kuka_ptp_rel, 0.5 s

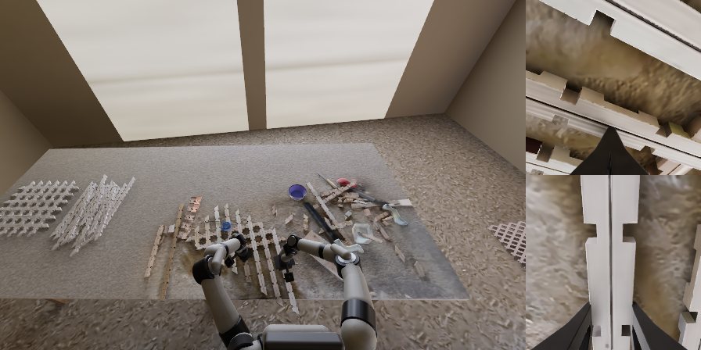R joints -64 11 -88 -67 -44 -43 -49, 387 -3 26, -7 -2 -100, -21 98 -1, 25. L joints 58 166 52 -99 -78 -35 18, 452 211 26, 6 -8 -100, 78 63 0, 0. Camera -64 74 1239, 69 2 -72, 0 -100 -3

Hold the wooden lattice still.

R: PTP_REL {A1 0.14, A2 0.42, A3 -0.47, A4 -1.24, A5 0.11, A6 0.98, A7 -0.26}
R: GRIP(0.0)
